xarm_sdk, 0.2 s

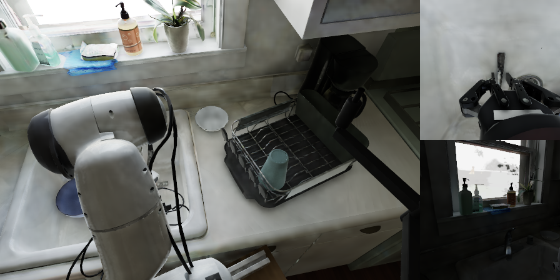R 415 3 -165, 0 0 -100, 12 99 0, 37. Camera -81 -51 835, 57 -25 -78, -40 -92 0
arm.set_servo_cartesian([414.8, 3.2, -165.0, 179.8, 0.0, 173.2])
arm.set_gripper_position(354)

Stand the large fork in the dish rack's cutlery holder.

arm.set_servo_cartesian([415.5, 3.6, -170.8, 179.9, 0.0, 173.1])
arm.set_gripper_position(355)
